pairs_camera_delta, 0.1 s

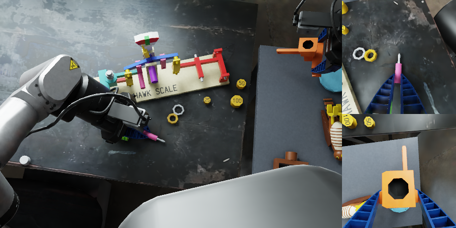R 353 -138 840, -13 26 96, 22 -93 28, 68. L -68 46 876, 61 43 67, -34 90 -27, 11. Camera 869, 0 -29 -96

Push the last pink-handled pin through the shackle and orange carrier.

R: position x=+0 y=+0 z=+0 grip=-41 | L: position x=-1 y=-2 z=-9 rotation rx=+0.0 ry=-0.2 rz=+0.0 grip=-11
